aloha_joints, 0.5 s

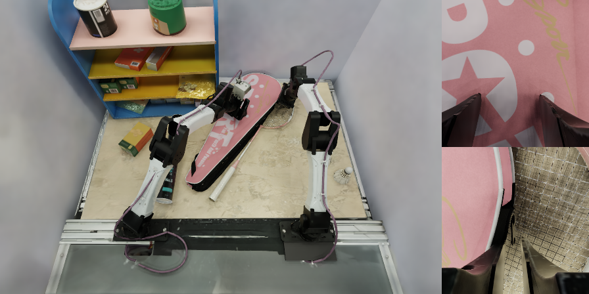R joints 0 145 128 -44 -7 23, 576 -260 29, 47 14 -87, -29 -91 -30, 15. L joints -33 143 114 -4 12 4, 538 -75 52, 58 -61 -54, -69 -72 7, 60. Camera -166 10 954, 49 0 -87, 1 -100 0
[-0.583, 2.496, 1.993, -0.078, 0.205, 0.062, 0.70, 0.009, 2.535, 2.235, -0.768, -0.129, 0.403, 0.17]

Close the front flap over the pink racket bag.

[-0.580, 2.488, 1.986, -0.132, 0.209, 0.074, 0.70, -0.030, 2.471, 2.150, -0.712, -0.169, 0.375, 0.37]
